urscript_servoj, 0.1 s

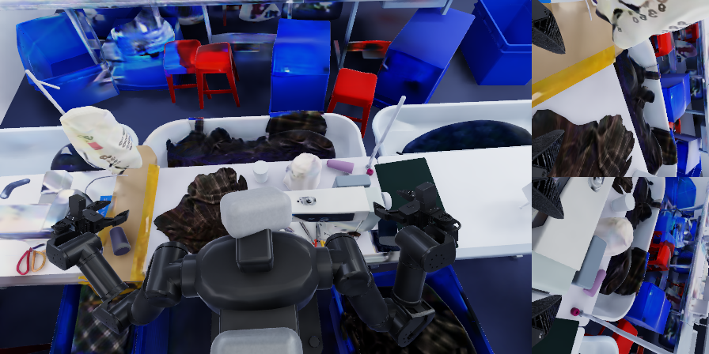R joints 22 -26 -70 -152 5 75 96, 274 -446 347, 76 30 -58, 38 -93 2, 92. L joints 9 31 53 -101 -7 35 -87, 373 551 199, 71 -41 -57, -48 -88 3, 92. Camera -188 -27 1308, 51 -1 -86, -5 -100 -2
servoj([0.3778, -0.4456, -1.2282, -2.6455, 0.0927, 1.3070, 1.6823]) # right
rq_move(0) # right
servoj([0.1495, 0.5328, 0.9187, -1.7679, -0.1280, 0.6104, -1.5225]) # left
rq_move(0) # left

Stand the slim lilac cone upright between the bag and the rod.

servoj([0.3815, -0.4572, -1.2222, -2.6404, 0.0999, 1.3068, 1.6812]) # right
